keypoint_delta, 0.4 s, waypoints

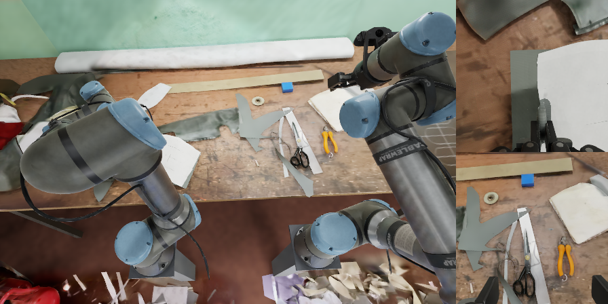R 349 529 551, -1 87 50, 100 -1 3, 88. L -391 866 575, 29 95 -8, 91 -30 -27, 8. Camera 967, -2 85 52, 100 2 0

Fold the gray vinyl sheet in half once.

L479567507499499500515495496
